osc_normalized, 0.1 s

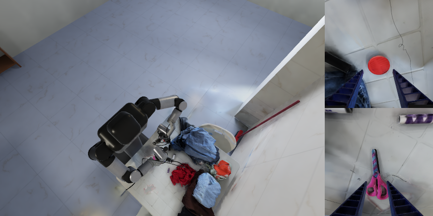R 251 45 29, 0 0 -100, 41 -91 0, 43. L 179 239 33, 0 1 -100, -95 30 0, 63. Camera 440 -126 1597, -29 35 -89, 77 64 0

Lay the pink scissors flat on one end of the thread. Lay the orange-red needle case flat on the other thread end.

[0.001, 0.000, -0.014, 0.000, 0.000, 0.000, 0.15, 0.002, 0.003, -0.017, 0.000, 0.000, 0.000, -0.22]
